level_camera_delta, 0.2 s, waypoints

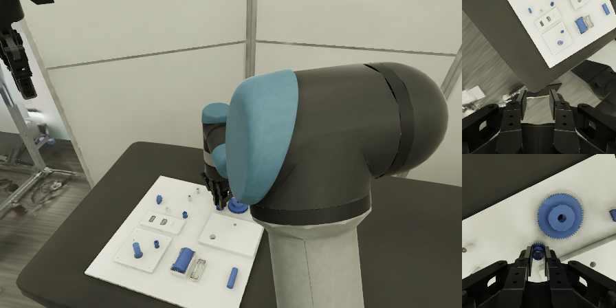R -32 656 657, 0 100 0, 73 1 -69, 14. L -365 236 523, -1 100 -1, 63 0 -78, 30. Camera 700, 0 60 80, 100 0 0

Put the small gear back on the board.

R500506499499500500486 L500500500500500500501
